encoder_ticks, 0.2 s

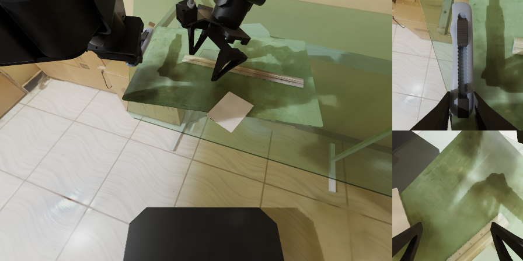R joints -95 19 101 -77 -70 62 38, 542 9 51, -16 40 -90, 84 53 9, 89. L joints 84 -43 -89 123 84 72 -63, 553 168 57, 45 -6 -89, -15 -99 -1, 30. Torso joints 180. Base. Camera 218 26 312, 50 0 -87, 0 -100 0
967,2265,3197,1170,1252,2753,2477,89,3001,1564,1036,3452,3002,2869,1328,30,180,0,0,2048

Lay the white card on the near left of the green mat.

930,2272,3229,1091,1242,2736,2530,90,3001,1566,1037,3455,3003,2869,1328,0,180,0,0,2048
